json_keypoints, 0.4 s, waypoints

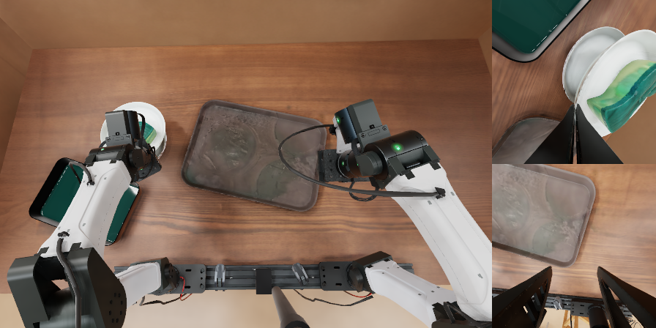R 246 -168 176, 22 7 -97, 3 -100 -6, 64. L 316 312 93, 36 17 -92, 81 43 39, 3. Camera 61 32 794, 31 1 -95, -2 -100 -1
{"right": {"points": [219.8, -176.2, 293.1, 245.0, -126.1, 179.1, 247.7, -209.7, 173.7]}, "left": {"points": [273.6, 291.3, 202.8, 325.5, 316.9, 97.1, 306.9, 307.0, 88.0]}}

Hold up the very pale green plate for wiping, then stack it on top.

{"right": {"points": [220.0, -176.1, 294.9, 246.1, -125.5, 181.2, 248.3, -209.5, 175.5]}, "left": {"points": [273.6, 299.6, 170.8, 320.1, 327.0, 63.2, 303.9, 318.0, 55.7]}}
